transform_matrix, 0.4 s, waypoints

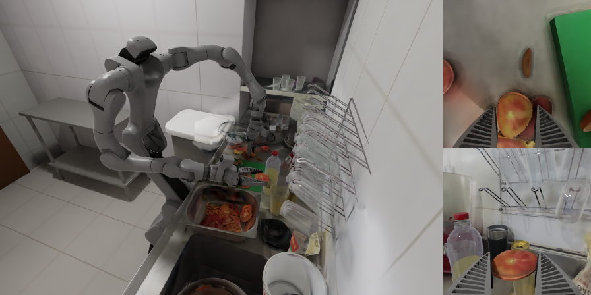R 573 -51 210, 90 40 -18, 41 -91 0, 68. L 434 385 23, -2 -13 -99, -23 -96 13, 60. Camera 656 -802 878, -28 77 -56, 94 34 0
right matrix: 0.167 0.411 0.896 0.573 0.079 -0.912 0.403 -0.051 0.983 0.003 -0.185 0.210; gripper: 0.068
left matrix: 0.974 -0.226 -0.025 0.434 -0.227 -0.965 -0.133 0.385 0.006 0.135 -0.991 0.023; gripper: 0.060

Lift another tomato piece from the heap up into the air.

right matrix: 0.166 0.411 0.896 0.573 0.080 -0.912 0.403 -0.051 0.983 0.004 -0.184 0.211; gripper: 0.062
left matrix: 0.972 -0.232 -0.031 0.433 -0.234 -0.964 -0.126 0.389 0.000 0.129 -0.992 0.018; gripper: 0.061
